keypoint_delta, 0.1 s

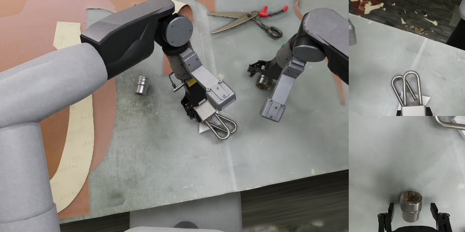R 217 830 302, -9 99 7, -92 -11 37, 67. L 56 815 212, 32 85 -42, -80 0 -60, 47. Camera 867, -3 97 24, 100 3 0

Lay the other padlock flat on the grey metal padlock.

R500508500487497506515501495 L500507498513499507490499491
